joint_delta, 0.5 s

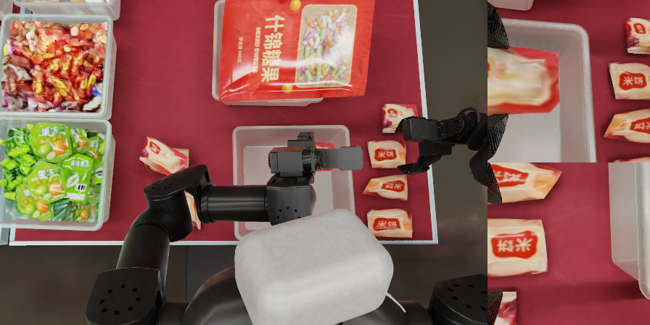R joints -36 -76 59 -103 -10 16 59, 368 -350 74, 0 31 -95, 100 0 0, 90. L joints -41 6 -80 -110 -76 89 -104, 334 -102 152, 19 -31 -93, -98 -1 -19, 67. Camera 151 67 1124, 17 0 -99, 0 -100 0

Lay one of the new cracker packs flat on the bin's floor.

R500500500500500500500501 L642470600578651342767495
